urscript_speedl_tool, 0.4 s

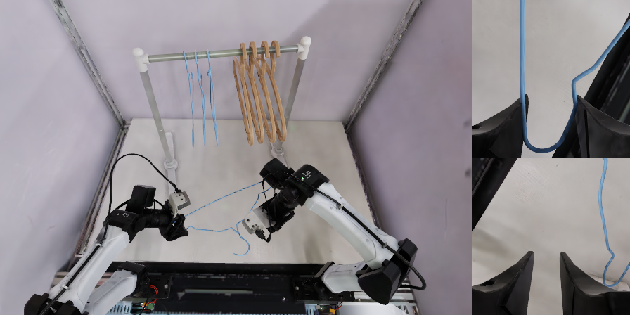R 121 742 284, -34 93 -14, -62 -11 78, 27. L -171 840 293, 71 66 24, 48 -22 -85, 47. Camera 958, 1 82 57, 100 -1 0

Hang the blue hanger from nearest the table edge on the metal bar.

speedl(in_tool([-0.017, -0.011, 0.006, -0.02, -0.01, 0.10]), a=5) # right
rq_move(173) # right
speedl(in_tool([-0.038, -0.017, 0.009, -0.10, 0.27, -0.67]), a=5) # left
rq_move(245) # left
